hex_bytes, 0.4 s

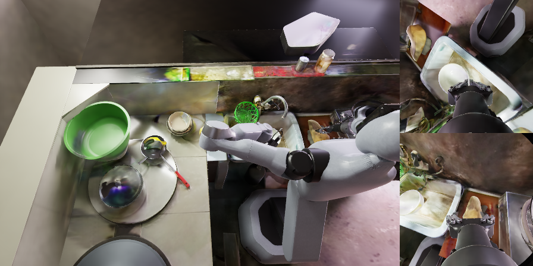R 775 1234 736, -16 87 48, 95 0 32, 89. L 401 1285 650, 25 94 24, -70 35 -62, 5. Camera 1486, 0 87 50, 100 0 0

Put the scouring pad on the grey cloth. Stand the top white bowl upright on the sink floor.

8076F66758D57FC6AC00F812718A2B6F4853846FFF
